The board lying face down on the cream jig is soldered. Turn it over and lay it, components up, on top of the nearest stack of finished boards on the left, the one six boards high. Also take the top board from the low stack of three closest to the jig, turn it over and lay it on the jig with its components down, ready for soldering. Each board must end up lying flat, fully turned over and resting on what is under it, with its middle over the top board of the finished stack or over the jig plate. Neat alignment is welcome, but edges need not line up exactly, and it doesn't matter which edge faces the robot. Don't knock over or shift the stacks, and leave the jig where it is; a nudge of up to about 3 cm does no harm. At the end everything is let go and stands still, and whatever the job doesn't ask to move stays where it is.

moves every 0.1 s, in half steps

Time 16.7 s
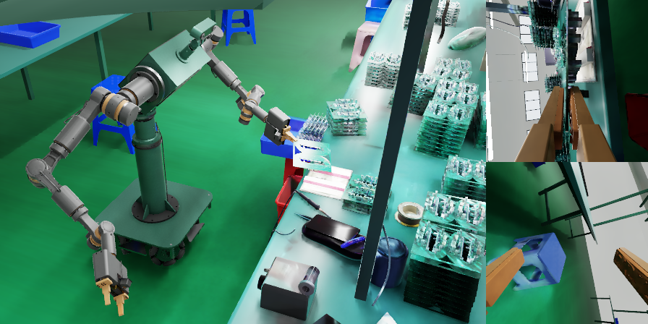C534 R405775473526523406473408470072e326728577 L552756673566520427487598515003e513764800

L494482507496500495497
L493476509493500494497
L491476510494500496497
L491476510494500496497
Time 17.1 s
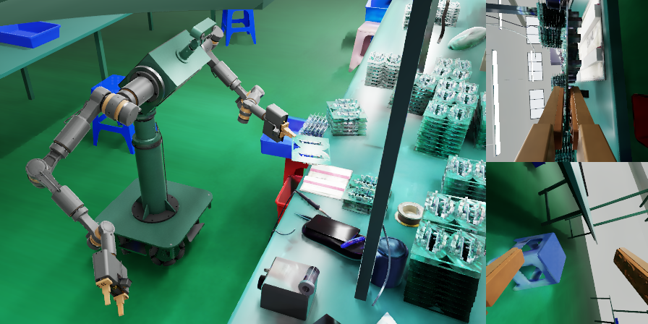C534 R405775473526523406473408470072e326728577 L551752674566514426491599511003e512765801

L491474510493500494497
L494482507
L499494503
hold
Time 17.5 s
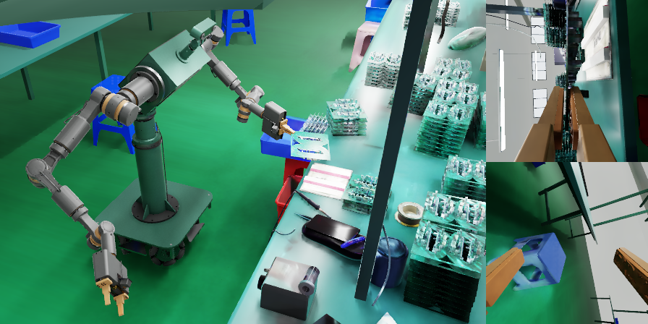C534 R405775473526523406473408470072e326728577 L550749676567511426493599509003e512766802

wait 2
L501496502497500503497e499500503
L507492506489498511497e497504503
L513486512481496523497e493506503
L521482520475494534497e491510504
